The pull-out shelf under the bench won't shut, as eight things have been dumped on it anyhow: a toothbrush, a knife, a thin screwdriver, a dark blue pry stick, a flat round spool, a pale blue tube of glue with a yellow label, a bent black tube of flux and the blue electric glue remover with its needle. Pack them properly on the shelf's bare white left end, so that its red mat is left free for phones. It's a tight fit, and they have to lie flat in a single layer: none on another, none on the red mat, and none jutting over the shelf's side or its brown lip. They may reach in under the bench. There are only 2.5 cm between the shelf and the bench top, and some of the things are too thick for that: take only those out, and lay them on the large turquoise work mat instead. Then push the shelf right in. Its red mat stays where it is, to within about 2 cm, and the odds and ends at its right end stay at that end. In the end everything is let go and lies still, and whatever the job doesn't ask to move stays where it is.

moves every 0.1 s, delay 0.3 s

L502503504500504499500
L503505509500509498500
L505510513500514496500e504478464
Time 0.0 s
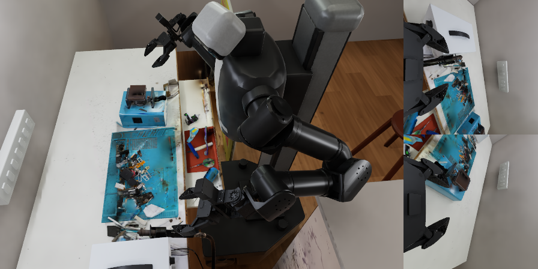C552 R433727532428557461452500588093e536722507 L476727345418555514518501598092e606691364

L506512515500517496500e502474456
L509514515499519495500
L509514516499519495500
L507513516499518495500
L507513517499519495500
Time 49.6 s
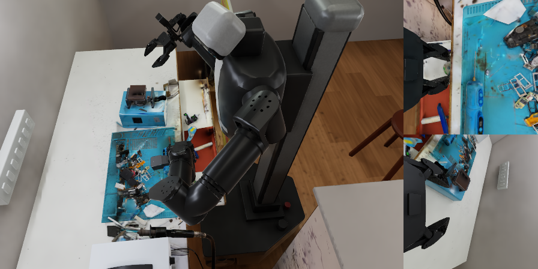C552 R433727532428557461452500588093e536722507 L488787403509600500491501600047e491678330

L499501502500500500514
L499500501500500500506
hold
hold
hold
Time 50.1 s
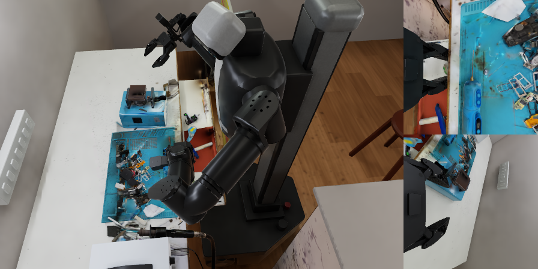C552 R433727532428557461452500588093e536722507 L488788404509600500491501600050e491678330

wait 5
L501493501
L502486501
L503478506500504500500
L502475511500507500500
L503484523501514501475
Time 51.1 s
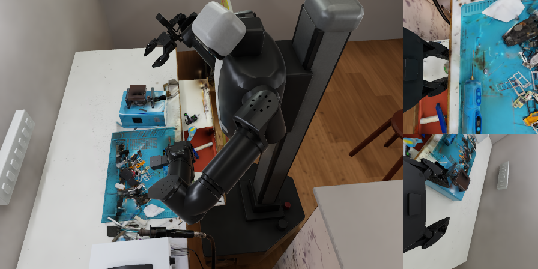C552 R433727532428557461452500588093e536722507 L488787404509600500491501600053e490678331

L504495530501518502475
L505501530500520502481e483509530
L505502527500520501493e485508530
L505502526501519501500
L503502524501519502500
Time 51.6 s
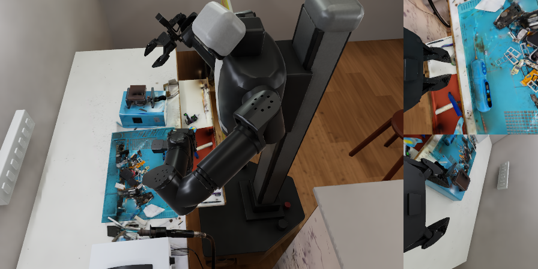C552 R433727532428557461452500588093e536722507 L489779413507600499511500599033e485676337

L503502521500519502500
L503502520500519501500
L503502519500520501500
L501502518500519502500
L502502517501519502500e497507523
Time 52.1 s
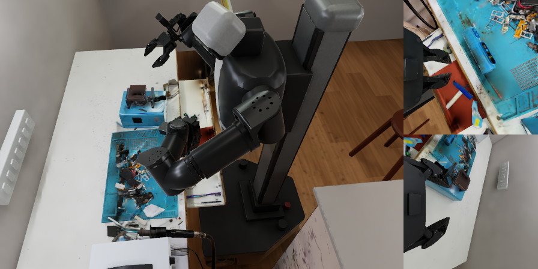C552 R433727532428557461452500588093e536722507 L491780426504600498544500590029e478677351

L502502516501519501500e500509520
L503501511500511500500
L502500511500510500500
L503501510501512500500
L501501510501512501500e503509511
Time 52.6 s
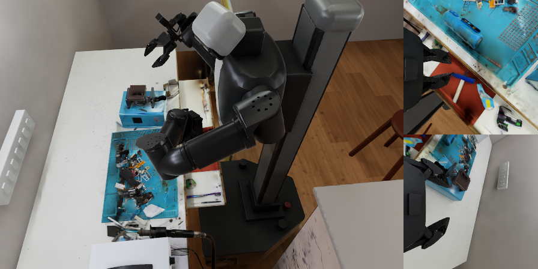C552 R433727532428557461452500588093e536722507 L491781434501600499571500571029e475678363

L501501504500507501500e505513503
L503501506500504500500
L502501505500505500500
L501501506500507500500
L501501505500507500500e504510504
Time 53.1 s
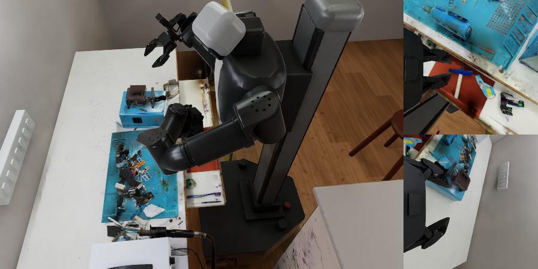C552 R433727532428557461452500588093e536722507 L492781439500600500581500558029e475680369

L501501504500506500500e506513502
L504501506501505499500
L501501503501503500500
hold
Le503505499
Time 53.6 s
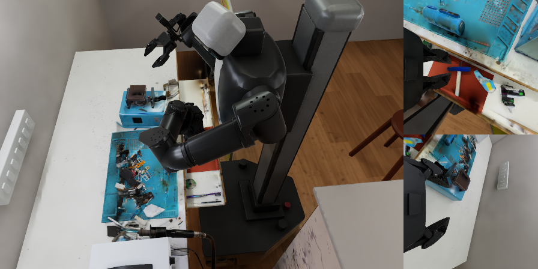C552 R433727532428557461452500588093e536722507 L492781441500600500587500549029e476683372

Le503505499
hold
hold
hold
L500505500499499500500
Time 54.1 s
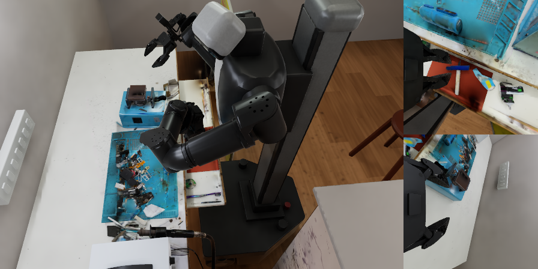C552 R433727532428557461452500588093e536722507 L493781442500600501588500548029e477684372

L500508500498498500500
L501508501499497499500
L502507502e508514500
L502506501e509515499
L503506501
L501505501
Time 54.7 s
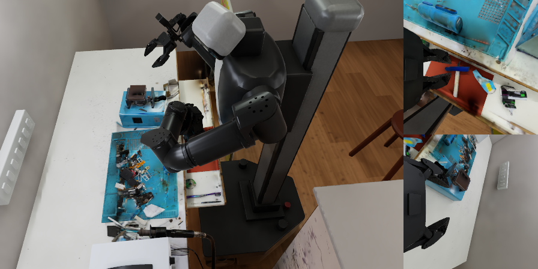C552 R433727532428557461452500588093e536722507 L492784442500600499587500550029e478686373

L500505500
L501504500e506510501
L501503500e507511500
L502501502500499499471
L500500501500499500471
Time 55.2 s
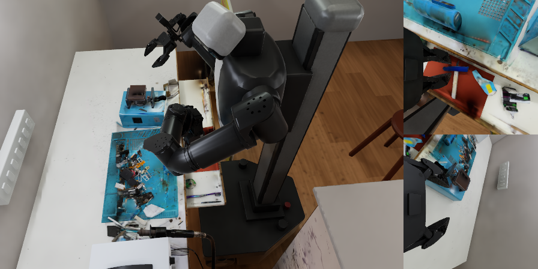C552 R433727532428557461452500588093e536722507 L492787442500600499586500550029e480690373

L501500501500500500480
L501500501500500500483
L500500501500500500483
L501499501500500500483
hold
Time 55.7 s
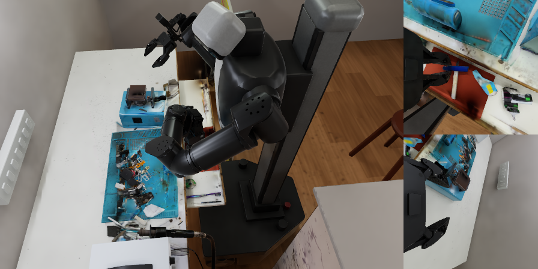C552 R433727532428557461452500588093e536722507 L492787442501600499586500551017e482692372

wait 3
L502489497500497500490
L504479493499493499490
L506485486499487498490
L507496481500483498490
L512502477500482497490
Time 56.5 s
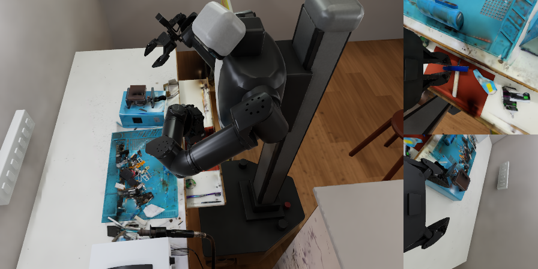C552 R433727532428557461452500588093e536722507 L494784442501600499585500553017e482692370

L513502478499482497490
L513501479499482497490e510499469
L513501479500481496490e509496469
L512501477500482497490
L512502477500482497490
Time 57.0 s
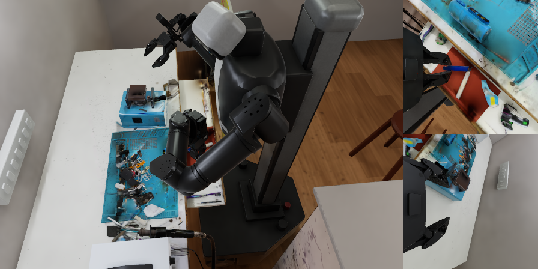C552 R433727532428557461452500588093e536722507 L498782433506600499565497576017e487695356

L514501478501482497490
L512501478501481497490
L512501479501481497490e518494470
L512501479501482497490e518492471
L512501477500483497490
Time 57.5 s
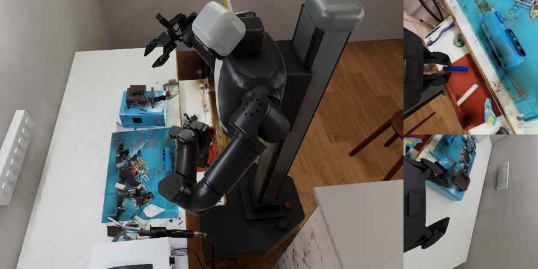C552 R433727532428557461452500588093e536722507 L504782423511599503536494593017e495695341

L513502478500483497490
L509501486501489499490
L507501489501491499490
L506501490501490499490
L505502489500491499490
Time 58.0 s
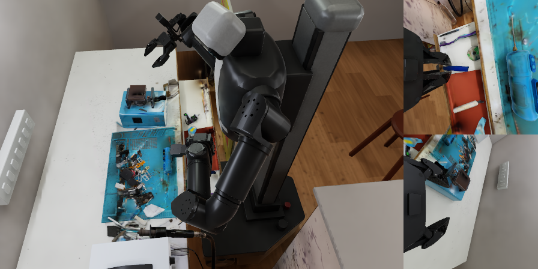C552 R433727532428557461452500588093e536722507 L509783414514599508506491599017e505693327

L504504493500495499490
L501506496
L500507496500498500490
L501506495
L501506496
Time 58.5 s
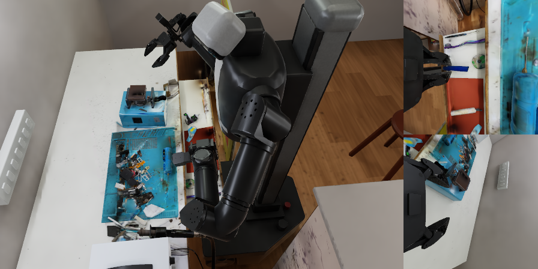C552 R433727532428557461452500588093e536722507 L512784411514598511493489599017e511692322

L500507497
L500506498
L501503499500500500514
L501502500500500500506
hold
